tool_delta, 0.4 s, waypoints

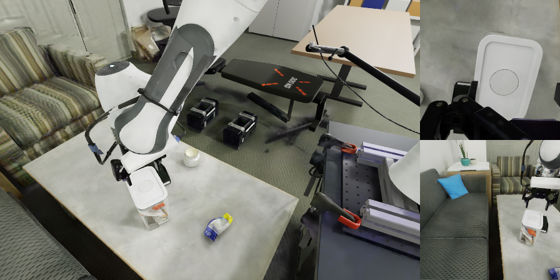R -198 532 434, 0 100 0, -78 0 -62, 88. Camera 777, 0 66 75, 100 0 0

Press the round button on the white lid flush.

R502500499500500500501
